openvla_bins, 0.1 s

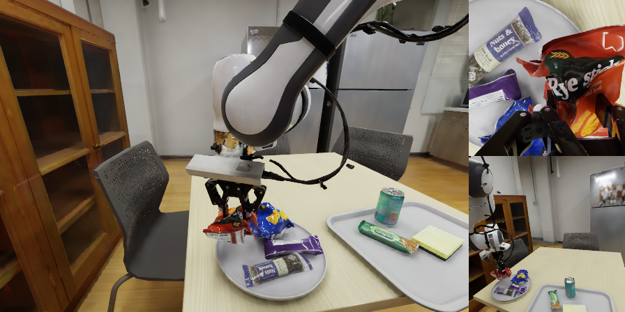R 3 147 481, 0 94 34, -96 -10 28, 43. Camera 394, 0 -95 -32

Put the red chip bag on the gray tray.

128 126 128 128 128 128 126
